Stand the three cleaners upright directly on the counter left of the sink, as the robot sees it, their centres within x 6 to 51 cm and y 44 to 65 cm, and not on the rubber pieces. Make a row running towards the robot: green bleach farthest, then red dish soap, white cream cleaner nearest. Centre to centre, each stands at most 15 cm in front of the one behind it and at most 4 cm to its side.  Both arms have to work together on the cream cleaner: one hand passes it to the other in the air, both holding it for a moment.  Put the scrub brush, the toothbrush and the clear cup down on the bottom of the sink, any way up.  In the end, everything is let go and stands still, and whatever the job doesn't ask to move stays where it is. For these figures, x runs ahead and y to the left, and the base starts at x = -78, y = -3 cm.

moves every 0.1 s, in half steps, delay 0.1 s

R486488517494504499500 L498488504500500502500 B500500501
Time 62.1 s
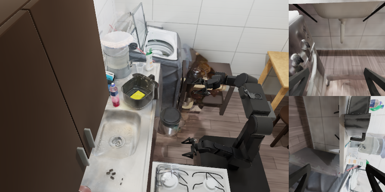C546 R598810573408538508462408506099e674823632 L566854457407536506508503600100e681865435

R469480535488510497500 L497476506500500504500
R453466557486516499500 L497462508501500508500
R450466563484518498500e492454525 L493454513501500510500
R452466565484518496500e492448525 L494454517503500510500
R454468565487516493500 L494454519505500510500
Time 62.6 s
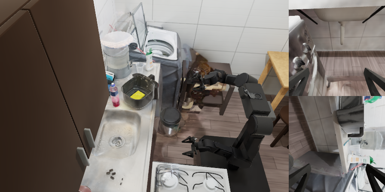C546 R591803580409540508463410523099e672819634 L566850458406534506508504600100e680866436

R451472559486516495500 L494456517503500510500
R451470559484516496500 L494456517503500510500
R451468559482516496500e488454517 L494456517503502508500
R452464563482518498500e490448519 L496456516503502508500
R456472566487518493500 L493454515503500510500
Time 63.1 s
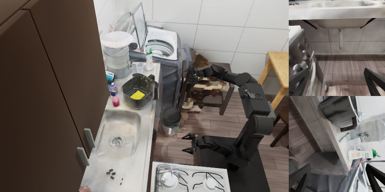C546 R580793591411544511464416541099e669811636 L566842460405530507508503600100e677866438

R453474559483516494500 L496456516503500510500
R453474557481514494500 L496456518505500510500
R451474553481514494500e478462506 L495456514503500510500
R451476551479516494500e476458506 L495454514503500510500
R455474558483516494500 L495456514503500508500
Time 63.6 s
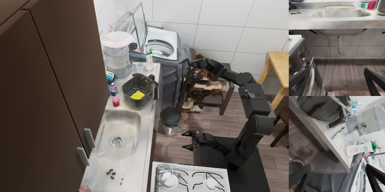C546 R569785603413548513467425558099e664803638 L565835463403525508508502600100e673866440

R456474564483516494500 L497454514503500508500
R453474561481516494500 L497454514503500510500
R451476553479514494500e470460499 L499454512503498510500
R450478547479512494500e470456499 L499456512505498510500
R455476556483516492500 L499452512505500510500
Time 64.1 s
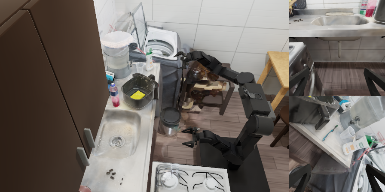C546 R559776615416552513473437573099e657795638 L564827465402521507507502600100e669866442

R455476558481516492500 L501454510503498508500e474496502
R448476547479512494500 L501452508503498510500
R448480545479512494500e465454489 L501452510501500510500
R453478551479514494500e469448491 L502454502501496508500
R457478558481516492500 L504454504503496508500
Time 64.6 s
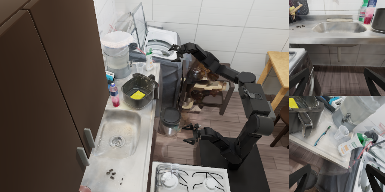C546 R548767627419557514480451585099e649786635 L565819466401516505505502600100e665865444

R453478553479514492500 L507446505505496510500
R450480545479514492500 L506440503503494510500e465492507
R452480547479514494500 L510424499503492512500e455488508
R455480552479514494500e463428473 L516416497503492514500
R457478554479516492500e465414467 L521412486503488514500
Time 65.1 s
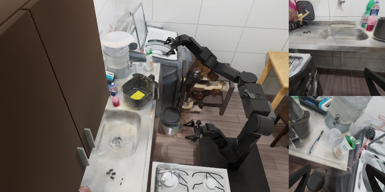C546 R537758639421560512488466593099e640773630 L566808466401512499499501600100e657864446

R459476552481514490500 L523416486505486512500
R462468542483512492500 L525416484505486512500
R469500537481512492500 L526420481505484512500e446472503
R486510527487510491500 L517446490505492510500e473476486
R504520524491508489500 L507472505501502508500
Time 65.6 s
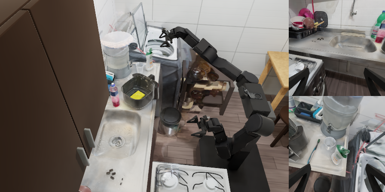C546 R527748648422561510495478597099e632750619 L571791461401507485485498599100e646860450

R507510513495506490500e498486504 L504494496e524484478
R505492510499504494500e500478500 L504496496e524484476
R497492510502500498500e497462492 L511474487498492498500e501470486
R506486520500506496500e499450488 L509452487498492502500e487462493
R500484504e495462494 L504452496e491462491
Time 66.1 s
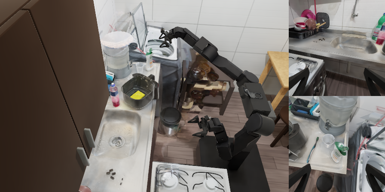C546 R527751651424564510498482598099e631743615 L573791459402506482482497598100e648859448

R500476496 L502464498e505466486
R500478500503500494500 L502478498e514470483
R500478502504496498500e498466496 L502486500e518472482
R509476511497506494500e500464498 L500486500e513470485
R500462496e500472504 L498476500e507468487
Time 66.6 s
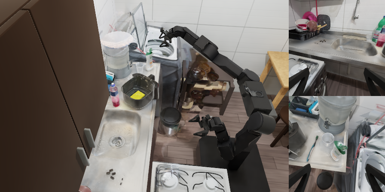C546 R527749650425566510498483598099e630738615 L574789459402505482482496598100e649856446

R505474508e502470500 L496480498e505474487
R506500526505506493500e498476500 L507464485500492500500e492470497
R504504522500504496500 L507468485498492500500
R503506512495502494500 L502468496
R503500508 L500480500
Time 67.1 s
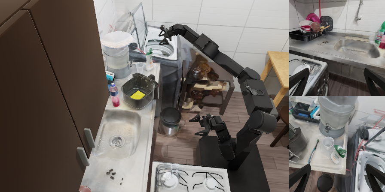C546 R526745650424564510498482598099e630735615 L574785457402504478478497597100e650853445

R503490508 L500488500e511476489
R503484506 L500486500e509474489
R505482506e501484508 L498486500e507474487
R502472498e503486508 L496488498e507474489
R495462486496496504500 L496490498e503478490
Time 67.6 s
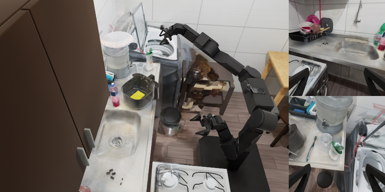C546 R527745652427567512499482598099e630732615 L575784458402503478478496598100e653850444

R500480500 L507464487500492500500
R502484504 L509470487500492500500
R500486500 L504468496503498508500
R500484498 L504488498e516480495
R500480498e501486506 L502486500
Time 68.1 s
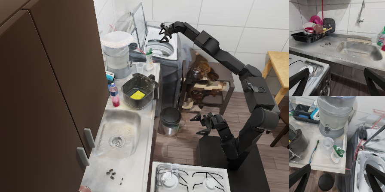C546 R527740651425565510499483599099e630729615 L576782456403504475475497597100e653847444

R500480498e500484502 L502486502
R498486498 L513466489502492502500
R503486506 L511466489502492502500e490476501
R505486508 L504464496503498510500e499476494
R504482504 L502486502
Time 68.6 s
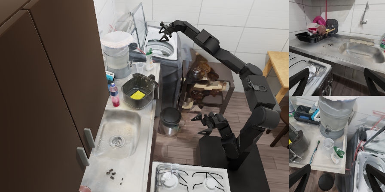C546 R526738651425565510498483599099e630726615 L577779454404503471471496596100e654844444

R502478502 L502490500
R502472500e502478502 L502488500
R502480500e500484504 L511470487500492500500
R500480500 L509470487500492500500
R502486502 L505466493503498510500
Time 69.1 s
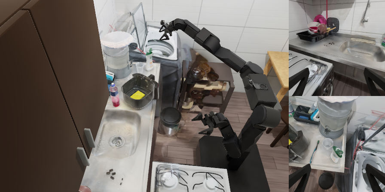C546 R527735651426566510499483599099e630723615 L578777453405504469469497595100e657841443

R502478500 L506486497
R500478500 L506490497
R500478500 L504490498
R502482500 L513468485502490502500e494478503
R502484500 L511466487500490502500e490476501
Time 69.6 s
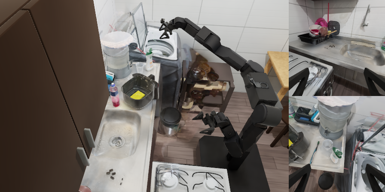C546 R526731651425566510499483599099e630720615 L579775452406504467467496594100e659839443

R502484500 L504466498503500508500
R498478498e500480502 L504488502
R503482506 L506488497
R505484510 L504490498
R505488508 L511464487498492504500
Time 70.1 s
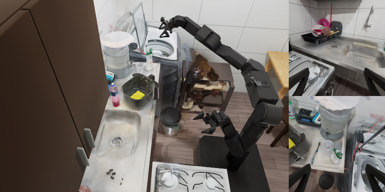C546 R526728650425565510498483599099e630717615 L580773451406503466466494594100e659836443

R505488508 L509468487498492502500
R505488508 L505472493503498508500
R505484506 L506486497
R505480506 L504490498e517476492
R505482506 L502486498e507480491
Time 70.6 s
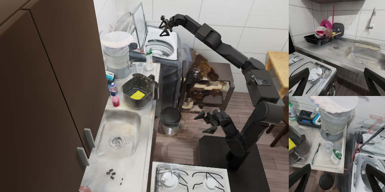C546 R526725651425565509498484599099e630714615 L581770450407502463463494593100e660833443

R505486506 L509468489498492502500
R504484504e501486506 L509474489498492502500
R500484498e501490506 L504476496503498506500
R498480498 L504490498
R503478508 L504490498
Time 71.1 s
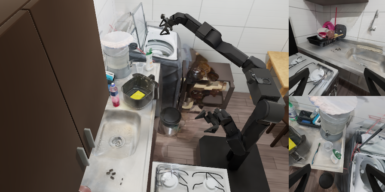C546 R526722650425566510498483599099e630711615 L582767449408501460460495591100e661830442

R505486510 L502490498
R507486509e502478502 L500490502e507478493
R507486509 L500486500
R505486510 L500486500
R505484508 L500492498
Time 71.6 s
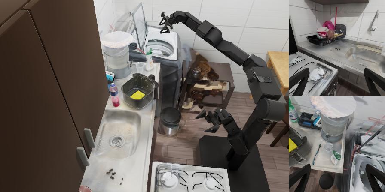C546 R526719650425565509498484599099e630708615 L582766449408501460460493591100e664827442

R505484508 L500496500
R505486508 L500488498
R505486506 L500492498
R505486506 L500492498
R504482504e502484502 L500494498
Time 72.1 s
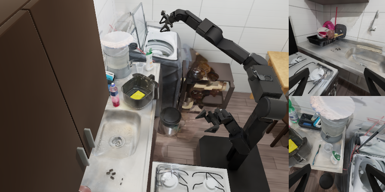C546 R526715651425565510498484599099e630704615 L582766448408501460460493591100e666824441

R502488502
R500484500 L500494500
R492482501501498506500 L502492498e503488488
R484474498500496516500 L500496498
R484476498500496516500 L500494500e497494490
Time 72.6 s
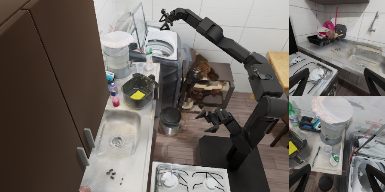C546 R525711651422562509499483599099e630702616 L582766448408501460460493591100e668822440

R488484497501498514500 L500494498
R492492499501498510500
R496494500503496510500e503522512 L500496498
R500492504501500508500e503520510 L500496498
R503494510505500508500
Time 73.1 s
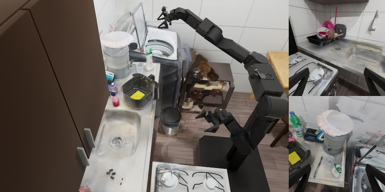C546 R521705648414550506498485599099e630706618 L582766449408502460460494591100e668821439

R502504504503498506500
R504496498501498508500
R504496500503500506500e503538514
R504502504e499526506
hold
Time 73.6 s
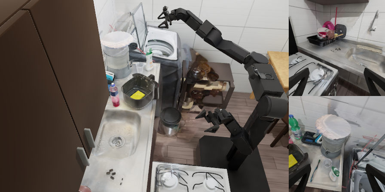C546 R522704649411545508499482598099e632712621 L582766449408501460460494591100e668821439

R500502496
R502506500
R500508500
R500508500
R500504502
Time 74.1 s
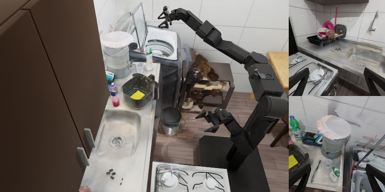C546 R522704648411545507499482598099e631714622 L582766448408501460460494591100e668821439

hold
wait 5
B505500499
B510500499
B515501498
B518501498
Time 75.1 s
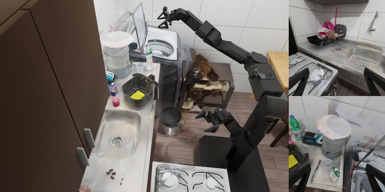C546 R521705648411545507499482598099e630714622 L581766449408501460460494591100e667821439

B520501497
B520501498
B520501498
B520501498
B520502497
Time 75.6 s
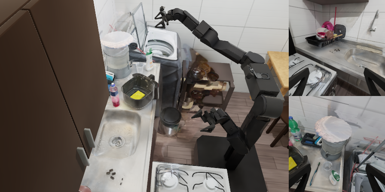C546 R515705649411545507499482598099e625714622 L576766449408501460460494591100e662821440

B520502497
B520502497
B520502497
B520502497
B520502497
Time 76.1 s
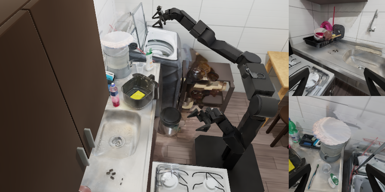C546 R510705651411545508499482598099e619714623 L569766451408501461461494592100e655821440

B520502497
B520502497
B521502497
B521502497
B520502497
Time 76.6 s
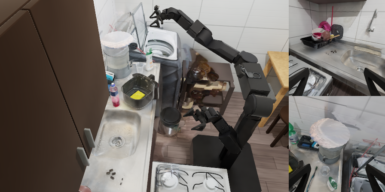C546 R505705653411545508500482598099e614714624 L562766452408501461461494592100e648821441

B520502497
B520502497
B520502497
B520503497
B520503497
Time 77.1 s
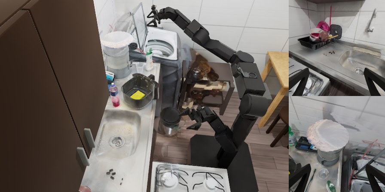C546 R500705654411545509501482598099e609714626 L556766454408501462462494592100e642821442

B520503497
B520502497
B520502496
B520502497
B520502497
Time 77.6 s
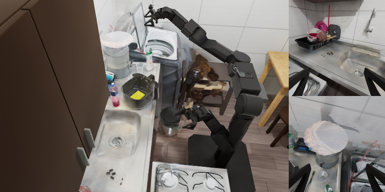C546 R495705656411545509501482598099e604714627 L549766455407501463463494593100e635821443

B520502497
B520502497
B520502497
B520502497
B520502497
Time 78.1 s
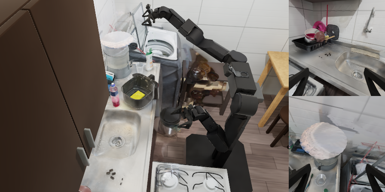C546 R490705658411545510502482598099e598714628 L543766456407501463463494593100e628821444

B520502497
B520502497
B520502497
B520502497
B521502497
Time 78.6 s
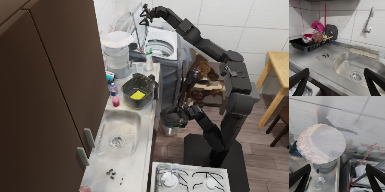C546 R485705660411545511503482598099e593714629 L536766458407501464464494593100e622821445

B520502497
B520502497
B520502497
B520502497
B520502497
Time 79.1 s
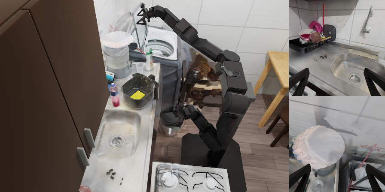C546 R480705662412545511504482598099e588714630 L530766460406501465465494593100e615821446

B520501497
B520501497
B520501497
B520501497
B521501497
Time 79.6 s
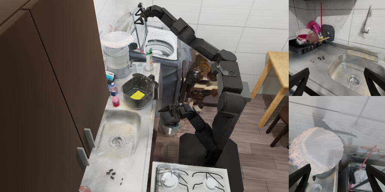C546 R475705664412545512504482598099e583714631 L523766461406501465465494594100e609821447

B521501497
B521501497
B520501497
B520501497
B520500497
